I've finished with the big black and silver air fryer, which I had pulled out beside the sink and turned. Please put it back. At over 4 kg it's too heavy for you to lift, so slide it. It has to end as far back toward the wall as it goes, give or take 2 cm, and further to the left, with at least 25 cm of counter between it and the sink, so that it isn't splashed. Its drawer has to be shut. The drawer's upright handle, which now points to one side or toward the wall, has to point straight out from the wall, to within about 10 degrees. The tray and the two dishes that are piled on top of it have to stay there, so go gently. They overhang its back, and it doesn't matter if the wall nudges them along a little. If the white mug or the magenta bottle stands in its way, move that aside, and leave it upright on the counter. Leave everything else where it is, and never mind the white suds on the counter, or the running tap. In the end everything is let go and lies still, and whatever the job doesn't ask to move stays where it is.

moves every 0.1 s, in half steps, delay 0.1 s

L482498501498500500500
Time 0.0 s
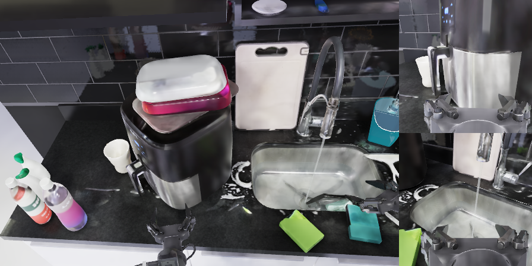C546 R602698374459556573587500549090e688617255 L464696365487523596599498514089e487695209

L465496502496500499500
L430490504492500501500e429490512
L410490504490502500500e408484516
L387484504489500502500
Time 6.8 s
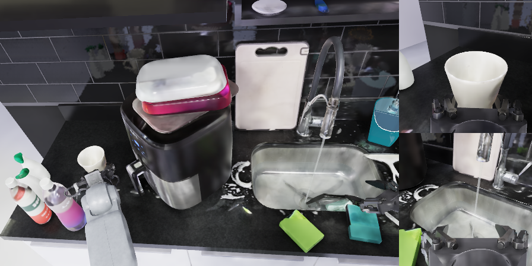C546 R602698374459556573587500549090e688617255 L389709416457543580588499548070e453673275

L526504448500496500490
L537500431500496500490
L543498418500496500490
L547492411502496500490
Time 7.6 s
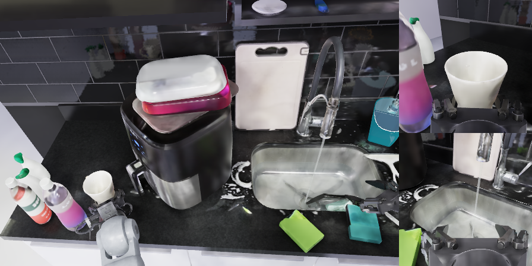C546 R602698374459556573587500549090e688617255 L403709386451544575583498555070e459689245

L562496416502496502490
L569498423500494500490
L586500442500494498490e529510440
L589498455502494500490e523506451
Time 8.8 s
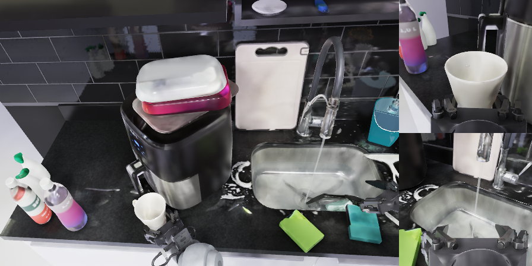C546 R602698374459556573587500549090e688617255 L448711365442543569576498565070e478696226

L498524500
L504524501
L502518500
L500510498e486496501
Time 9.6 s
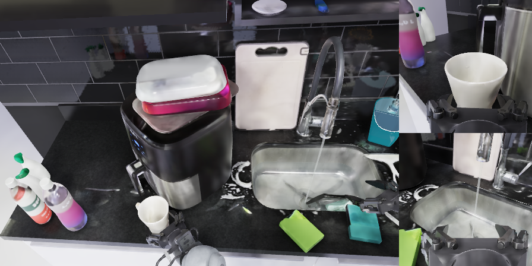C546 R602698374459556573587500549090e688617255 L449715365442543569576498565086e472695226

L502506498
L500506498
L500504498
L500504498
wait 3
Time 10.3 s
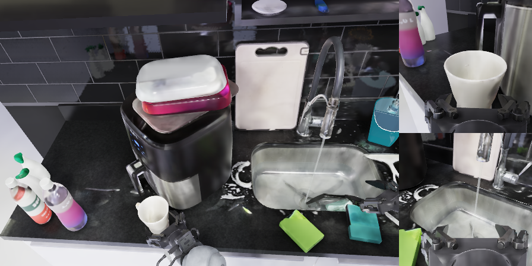C546 R602698374459556573587500549090e688617255 L449715365442543569576498565088e472695226

hold
L510492488
L521484475
L538472460
L547464452e490492466
L566464461500512500500e475488469
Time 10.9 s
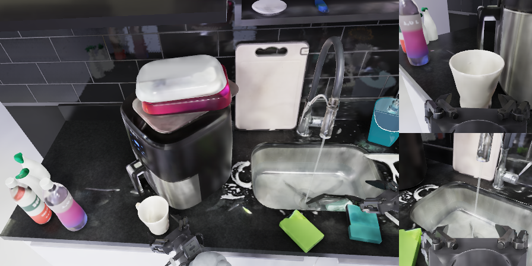C546 R602698374459556573587500549090e688617255 L454712358441543568575499566088e472694222

L578462475500522500500
L584474495500530498488
L585482513500536498488
L580488517498538500484e437474509
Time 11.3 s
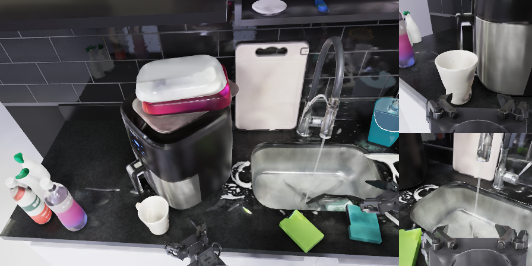C546 R602698374459556573587500549090e688617255 L469707354454544577585499552082e467691217

L582486519498538500490e431472520
L579482524502538502487
L583484527500538500491
L579490537498536500488
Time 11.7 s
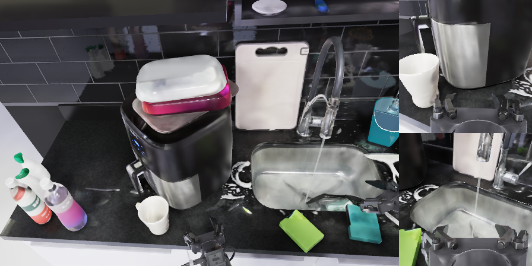C546 R602698374459556573587500549090e688617255 L489706358480546586597499523063e454686222

L579490549500536500492e451476566
L570502561500532500491e453474583
L562504572502530502495
L553508577502524502495
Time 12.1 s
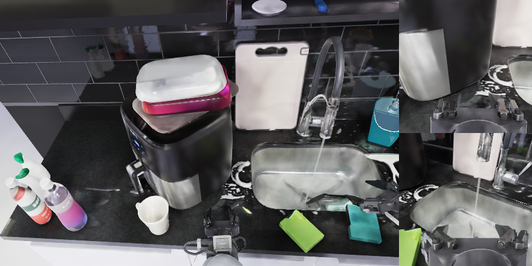C546 R602698374459556573587500549090e688617255 L505706370503546589600498498052e448683235

L542512581500520502500
L540514582500520500500e490478590
L538514584500518502500e490470592
L536516582499518504495
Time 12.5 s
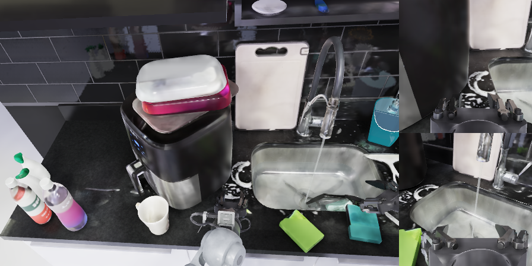C546 R602698374459556573587500549090e688617255 L513708384515546587599498485050e448681249

L540514580500518500495
L525510563502512500500
L514508545502508502500e499476551
L508506522e492480531
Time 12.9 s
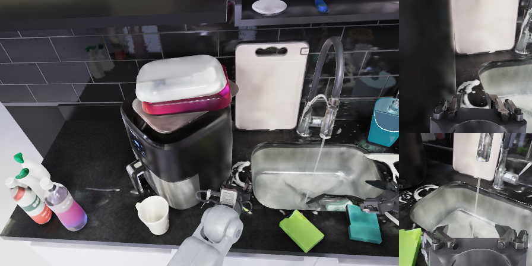C546 R602698374459556573587500549090e688617255 L520711397524546585596498474046e449677263

L501498508
hold
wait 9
L486502508500498500500
L473502515500496502500
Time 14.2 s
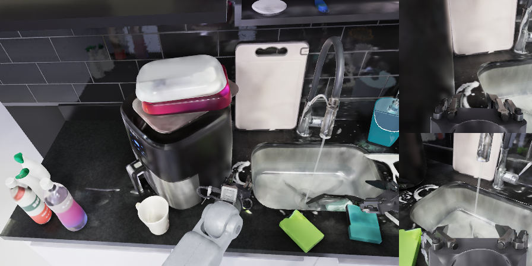C546 R602698374459556573587500549090e688617255 L521711399525546585596499472046e448675266

L460500521501494504500
L457496523504494503500
L458494521504494503500e482480511
L444492527503490505500e479476513
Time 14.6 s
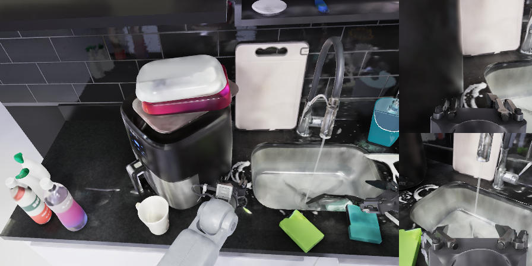C546 R602698374459556573587500549090e688617255 L517711401524546586596499474044e447674267

L431488532503488509500
L418484540504486509500
L411482545506484509500
L395480552508480510500e486480512
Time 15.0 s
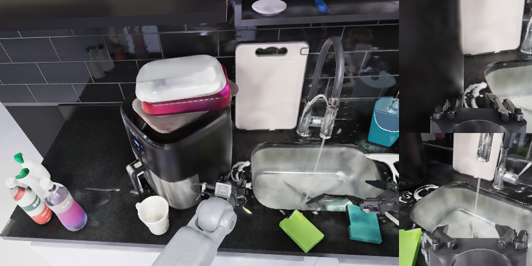C546 R602698374459556573587500549090e688617255 L517711402524547585596499473042e446671269

L380476566508476510500e487476518
L392478560506478511500
L401484553506478509500
L410486549506478509500
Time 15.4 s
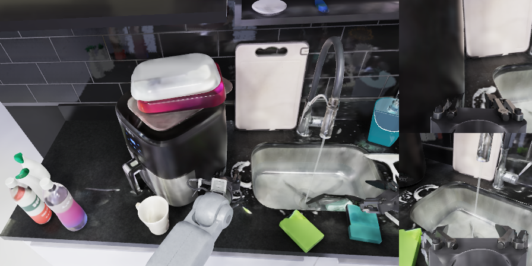C546 R602698374459556573587500549090e688617255 L512710407520546586597500478040e445669271

L410486547504478509500
L406486548505480507500e491480517
L402486547505478507500e489478516
L385484561507474507500e488472522
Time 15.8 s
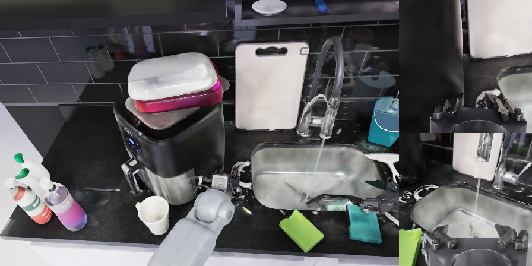C546 R602698374459556573587500549090e688617255 L512710409518546587598500480042e447670273

L388484557506476511500
L365484563506472513500e491476519
L367482559506472511500e487474518
L378486555506474511500
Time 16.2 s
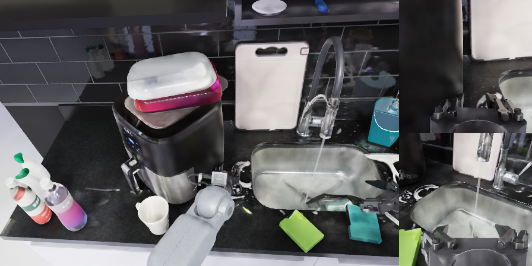C546 R602698374459556573587500549090e688617255 L513709411519547586598498480043e447668275

L343482571507466516500e489474518
L377482553506474511500e487474516
L395480540504478509500
L406486538503480509500
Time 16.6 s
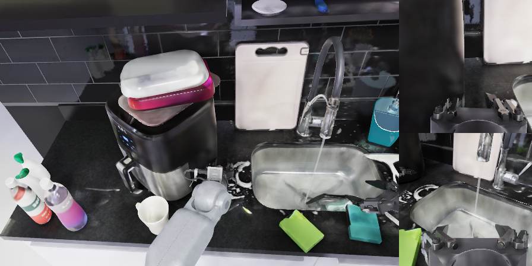C546 R602698374459556573587500549090e688617255 L505709417511546588599500488040e447666278

L406488538504480509500
L400488539504478509500
L396490538504478509500
L382484544504476509500e492482511
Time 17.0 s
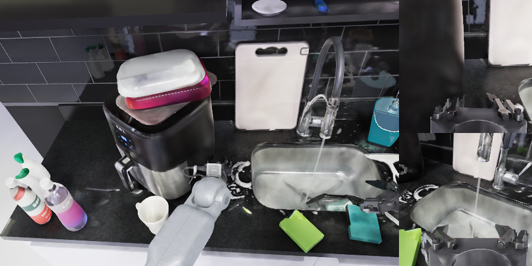C546 R602698374459556573587500549090e688617255 L503709420509546588600500490041e449665280

L371482548504472511500e493480515
L378484545504474511500
L388486537504478509500
L397490532503480509500
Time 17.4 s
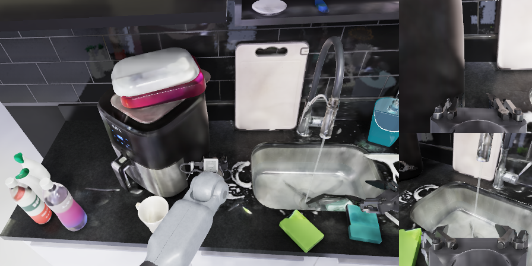C546 R602698374459556573587500549090e688617255 L499708424504546589600500495040e450664283

L395490530503480509500e493488505
L399488529503480509500
L391486527504478509500e491486504
L394488526504478509500
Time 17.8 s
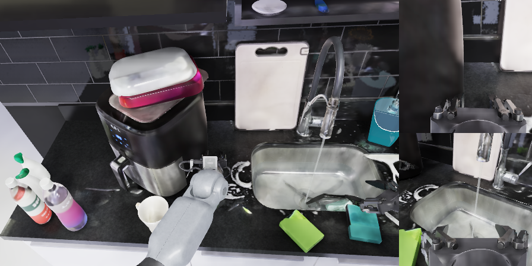C546 R602698374459556573587500549090e688617255 L497708427502546589600500498040e451663284

L403490521503480509500
L403492521503482509500
L390488525502480511500e491486504
L398486522503480509500
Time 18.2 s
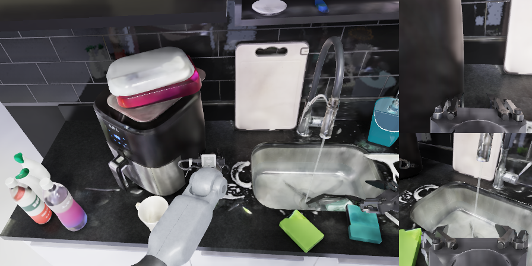C546 R602698374459556573587500549090e688617255 L496708428501546589600500499041e451663285

L395486520502480511500e487486502
L403484517502482511500
L400478514504480511500e488488500
L408480512504482509500
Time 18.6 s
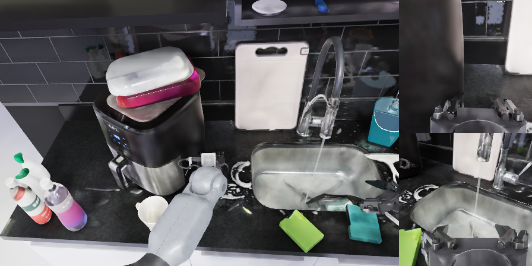C546 R602698374459556573587500549090e688617255 L496707428500547588600500500041e451662286

L500500500500500500500
L500500500
L492498501
L489498502
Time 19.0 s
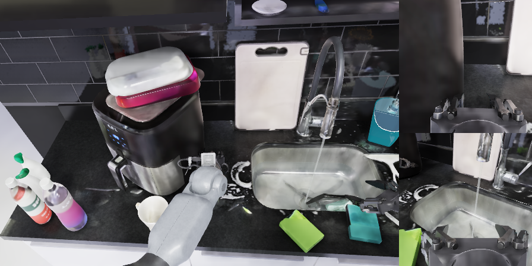C546 R602698374459556573587500549090e688617255 L495707428500547588600500500043e451662286

L489498502
L489498502
L489498502
L489498502
L489500502
L489500502
L489500502
L489500502
L473500505502492502500
L456496508501488504500
L437494513503484505500
L418492516503480507500
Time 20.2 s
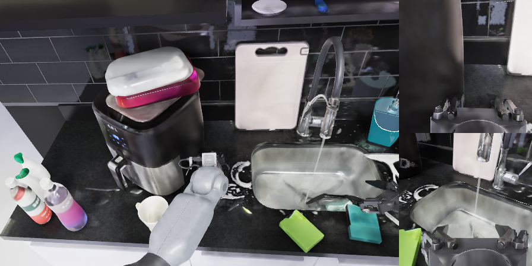C546 R602698374459556573587500549090e688617255 L495707428498547588600500502042e452662286

L397494518503476509500
L381492519504474509500
L372492522504472511500
L370494521502472511500
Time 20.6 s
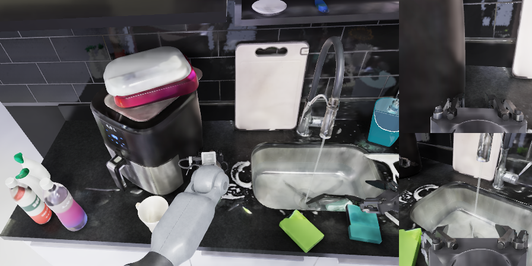C546 R602698374459556573587500549090e688617255 L492707430494546589600500507039e453663287

L380494521502474511505
L391496521503478509505
L399498520501480508505
L399494518501480508505
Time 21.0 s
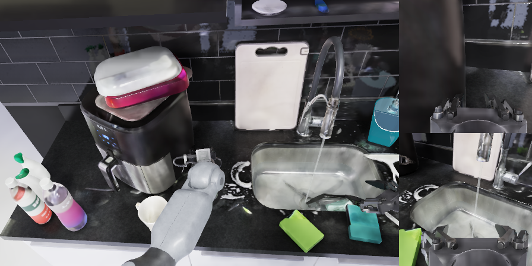C546 R602698374459556573587500549090e688617255 L485707434487545588599501514039e455662289

L397496518501478506505
L395496518501478506505
L396498516501478508505
L394498515501478508505
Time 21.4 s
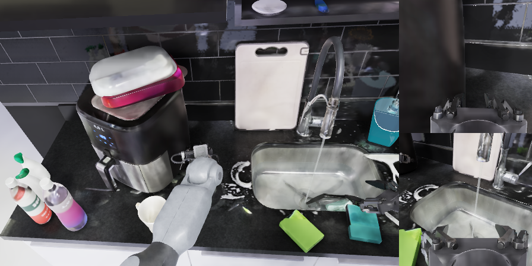C546 R602698374459556573587500549090e688617255 L481707437483546587598501519039e457661291

L396498514501478508505
L384498514501478508505e498488510
L384496514501478508500
L384494510501478508500
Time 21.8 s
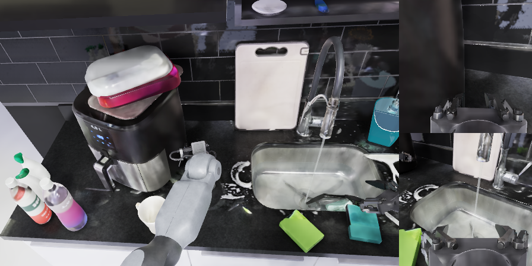C546 R602698374459556573587500549090e688617255 L477707441480545587597501523039e460660294

L391492509501478508505
L397494508499478506505
L380492513499476508500e503480517
L364492512501472508500e501478516
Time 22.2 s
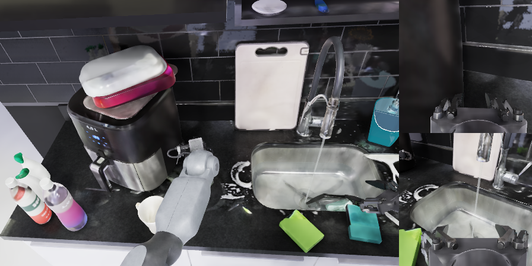C546 R602698374459556573587500549090e688617255 L474707443477546586597501526042e461658296

L372498509501474508500
L384502503499478508500
L396504502499480508500
L402500501499480508500
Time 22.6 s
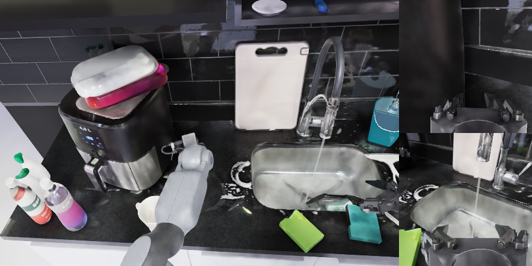C546 R602698374459556573587500549090e688617255 L466706447470545584595501533041e464655300

L388500502499478508500e507480516
L386500500499478508500
L366500500499474508500e505476517
L356498496499474508500e501474516
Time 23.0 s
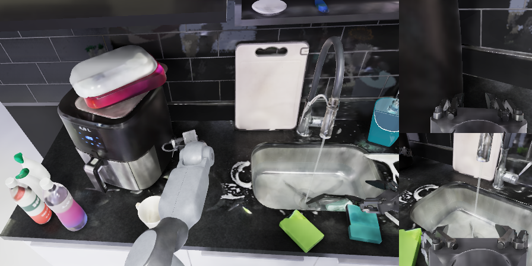C546 R602698374459556573587500549090e688617255 L465706449469545583594500535042e467654302

L383498495497476508500
L379504494496474509500e511476518
L372504497496472509500e515474521
L408496492497480508500
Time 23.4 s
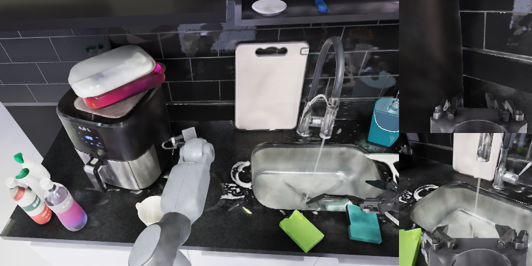C546 R602698374459556573587500549090e688617255 L464705451466545582593500538043e469652304

L415496489497482508500e499488506
L429492487499484508500
L439494487499486508500
L445494490499488506500
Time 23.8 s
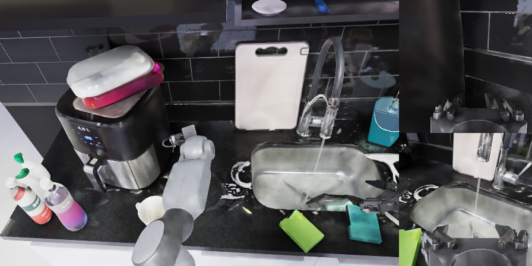C546 R602698374459556573587500549090e688617255 L462704451463546581591502541040e471651305

L445496490499490506500
L443498490501490506500
L443498490501490506500
L445500490501490506500
L500500500500500500500
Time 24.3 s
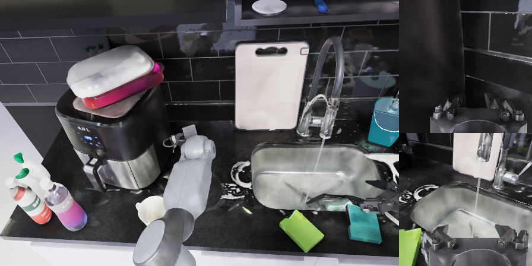C546 R602698374459556573587500549090e688617255 L462704451462546581591501542040e471651306

hold
L496500499
L496500499
L494500499
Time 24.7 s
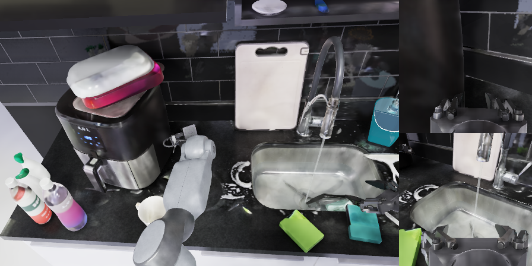C546 R602698374459556573587500549090e688617255 L462704451463546581591501541043e471652305

L494500499
L494500499
L494500499
L494500499
L494500499
L494500499
L494500499
L505494485
L514488470
L530480445
L544474425
L552470412501506496500
